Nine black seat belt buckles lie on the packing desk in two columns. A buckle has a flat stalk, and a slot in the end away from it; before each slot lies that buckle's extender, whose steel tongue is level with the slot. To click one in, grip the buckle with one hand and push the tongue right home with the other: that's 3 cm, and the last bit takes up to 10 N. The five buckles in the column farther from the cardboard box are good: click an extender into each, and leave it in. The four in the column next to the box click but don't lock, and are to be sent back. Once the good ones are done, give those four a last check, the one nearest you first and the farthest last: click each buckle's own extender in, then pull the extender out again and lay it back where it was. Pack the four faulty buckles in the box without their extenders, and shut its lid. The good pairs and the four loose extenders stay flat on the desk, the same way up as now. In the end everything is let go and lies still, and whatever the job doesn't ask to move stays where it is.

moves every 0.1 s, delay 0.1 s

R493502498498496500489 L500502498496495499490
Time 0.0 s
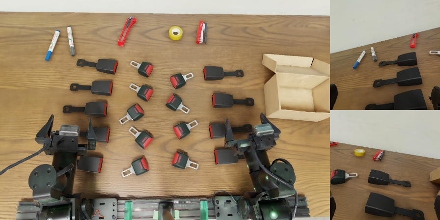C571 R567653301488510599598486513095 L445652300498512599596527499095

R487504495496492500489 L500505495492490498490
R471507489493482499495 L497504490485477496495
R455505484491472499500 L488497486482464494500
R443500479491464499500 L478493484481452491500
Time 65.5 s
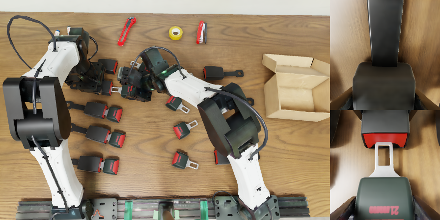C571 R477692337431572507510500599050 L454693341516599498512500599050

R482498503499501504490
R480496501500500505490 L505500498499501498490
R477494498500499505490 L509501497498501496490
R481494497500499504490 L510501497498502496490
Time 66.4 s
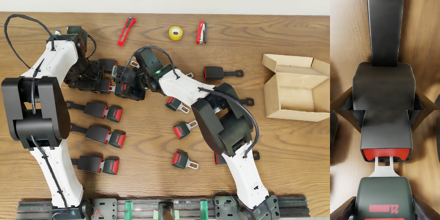C571 R472692338428570507511501599050 L452692342515599499512500599050

R489495496 L512502496499501495490
R490495496 L512502496499501495490
R492495496 L513501496499501495490
R492495496 L512501496499501495490
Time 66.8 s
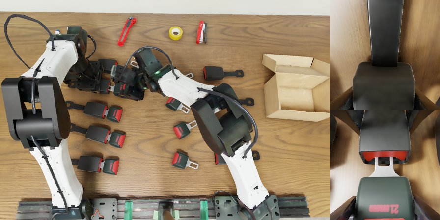C571 R471692339428569508512501599050 L452692342514599498512500599050

R492495496 L513501496499501495490
R492495496 L512501496499501495490
R493495496 L512501497499501495490
R495495496 L510500498499501496490
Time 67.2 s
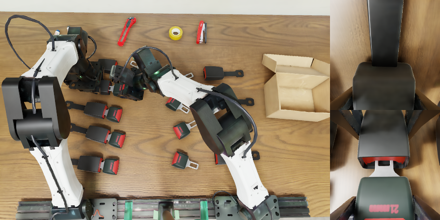C571 R470692338428569508512501599050 L453693341516599498512500599050

R496495496 L507500499
R496495496 L507499499
R496495496 L507499499
R496495496 L507500499
R496495496 L507500499
R496495496 L507499499
R496496496 L507499499
R496495496 L507500499
R496495496 L507499499
R496495496 L507499499
R499498497500499497531 L503500500500501499532
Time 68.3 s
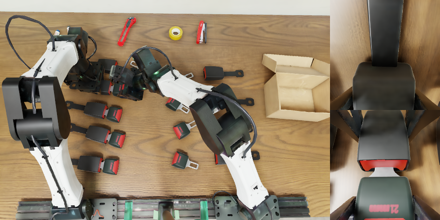C571 R470692338428569508512501599050 L453693341516599498512500599050

R503501498499500493531 L498500500500500501532
R503501499499500494525 L496500500500500502525
R513506506500502494500 L479502500500498507500
R521502514501504495500 L471498502500497510500
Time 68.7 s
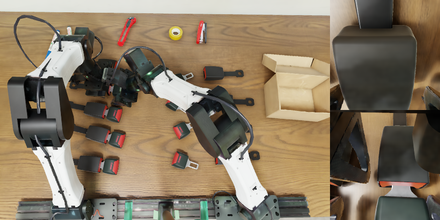C571 R465690334429570504508502600080 L461692341525597497516499599080

R524494517501504495500 L470494504500497511500
R531476519501505496500 L467479506500497512500
R536459519502506497500 L466464512502497512500
R551461537503514497500 L469461532507499511500
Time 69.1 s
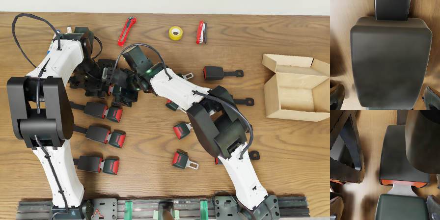C571 R466688334430571501506505600080 L461689339526596492515504599080

R563467556505523497500 L473464550512501511500
R571475569505529497500 L477478559512502511500
R576481572503532496500 L479492557509502511500
R567485558502528496500 L478500546507501511500
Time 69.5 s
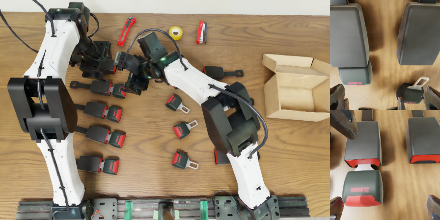C571 R478683346431571513522504597080 L462676353527596501517494598080

R555485546502523496500 L477501535506501511500
R539484531503516497500 L472499521505499511500
R530484522503512497500 L469499514504498512500
R527485518504509497500 L467500508503497512500
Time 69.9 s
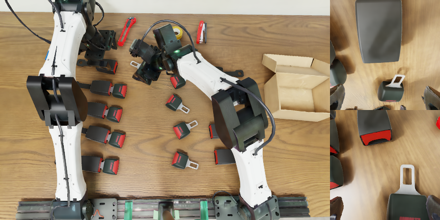C571 R487683356435572523538505592080 L465676362529596503521490597080

R526485517504508497500 L467501507502497512500
R526485516504508497500 L467503506502497512500
R526485516504508497500 L467503506502497512500
R523485514504507498500 L470504504501497512500
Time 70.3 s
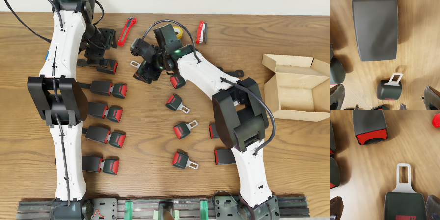C571 R489683357436573525540504591080 L465676363529596504521490597080

R517487508503505498500 L472503503501497512500
R509495501 L476503502501497510500
R503505495 L483503501500498508500
R501511494497499499500 L490502500500499506500
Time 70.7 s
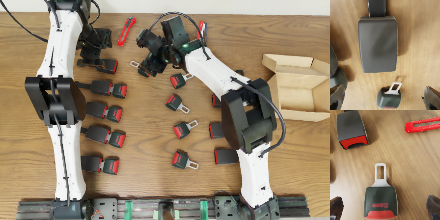C571 R494676362438572532545499589080 L460676363523597505520490598080

R500510495497499499500 L494501500500500504500
R499506497 L497501500
R499505498
R499505498
